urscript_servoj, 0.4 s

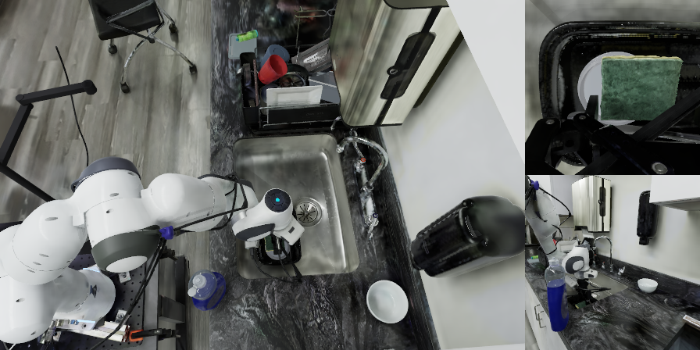R joints 13 43 1 -111 -1 155 17, 595 147 -80, 2 1 -100, 5 100 1, 88. Camera 515 -189 1085, 5 45 -89, 99 -12 -1
servoj([0.2287, 0.7575, 0.0089, -1.9313, -0.0243, 2.7011, 0.2905])
rq_move(0)

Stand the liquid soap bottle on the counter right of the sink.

servoj([0.3590, 0.4419, -0.0857, -2.0647, -0.0911, 2.4647, 0.5497])
